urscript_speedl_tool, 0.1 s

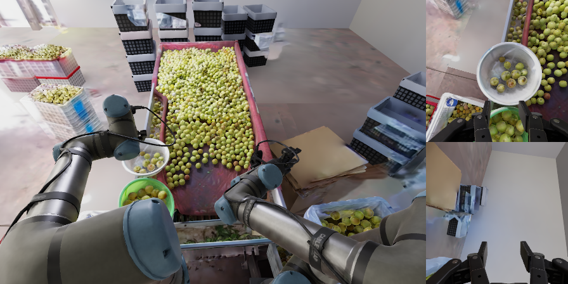R 361 658 545, 82 7 57, -4 -98 18, 52. L -338 676 618, -16 92 37, 96 5 29, 45. Camera 1083, 2 73 68, 100 -2 0

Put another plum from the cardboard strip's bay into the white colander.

speedl(in_tool([0.001, -0.027, 0.050, -0.24, 1.09, -0.32]), a=5) # right
rq_move(104) # right
speedl(in_tool([-0.092, -0.025, -0.266, -0.19, 0.11, 0.31]), a=5) # left
rq_move(125) # left
